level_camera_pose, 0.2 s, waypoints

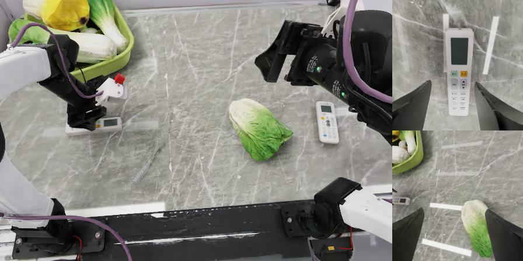R 162 421 392, -34 36 87, 92 33 22, 86. L -270 667 414, 38 92 7, 13 3 -99, 61. Camera 715, 0 87 49, 100 0 0
R541605348466536587592533522086 L432667354538592507513503401061

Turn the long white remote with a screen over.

L433673352537593504514499401061
